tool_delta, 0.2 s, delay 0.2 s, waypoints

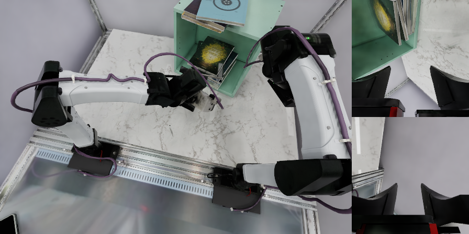R 390 413 254, 78 62 10, 59 -78 22, 51. L 39 528 393, 40 64 65, -31 76 -57, 86. Camera 717, 0 91 42, 100 0 0

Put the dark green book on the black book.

done
